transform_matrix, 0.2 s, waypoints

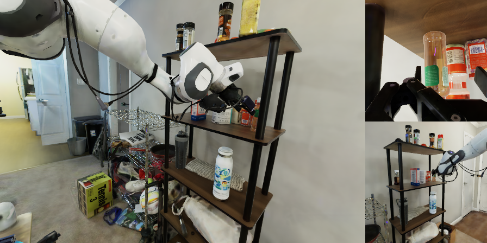R 826 -199 87, 76 -28 -59, 37 93 3, 72. Camera 217 -462 167, 67 71 -22, 73 -68 4
matrix: -0.536 0.366 0.760 0.826 0.238 0.930 -0.280 -0.199 -0.810 0.031 -0.586 0.087; gripper: 0.072

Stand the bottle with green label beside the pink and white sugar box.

matrix: -0.513 0.389 0.765 0.872 0.226 0.921 -0.317 -0.217 -0.828 0.010 -0.561 0.081; gripper: 0.071
